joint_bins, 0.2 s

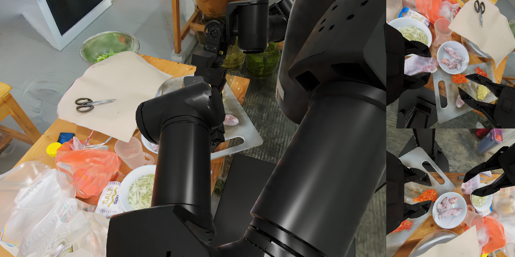R joints -18 -30 58 -135 39 77 75, 281 -6 83, 5 44 -90, 100 -10 1, 47. L joints -43 67 -66 -143 86 66 36, 271 148 95, 29 -26 -92, -85 -51 -12, 46. Camera 115 524 715, 21 -58 -78, -94 -34 0

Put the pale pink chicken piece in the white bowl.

172 104 104 105 120 107 108 157 128 128 128 128 128 128 128 100
